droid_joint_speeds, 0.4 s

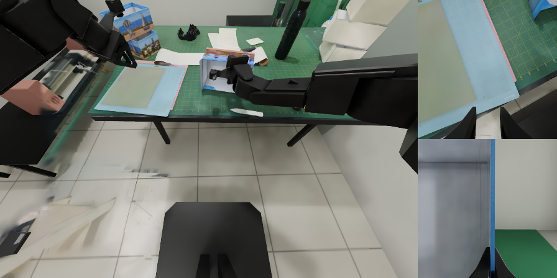R joints -71 22 104 -72 11 -25 42, 766 -62 144, 98 21 0, 1 -1 100, 2. L joints 68 -54 -61 98 76 10 -73, 628 268 205, 44 -24 -87, -48 -88 0, 22. Torso joints 107. Base. Camera 216 26 438, 51 0 -86, 0 -100 0

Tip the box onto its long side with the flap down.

[0.00, 0.00, 0.00, 0.01, 0.03, -0.02, 0.00, 0.59, 0.00, 0.00, 0.00, 0.00, 0.00, 0.00, 0.00, 0.78, 0.000, 0.000, 0.000, 0.000]
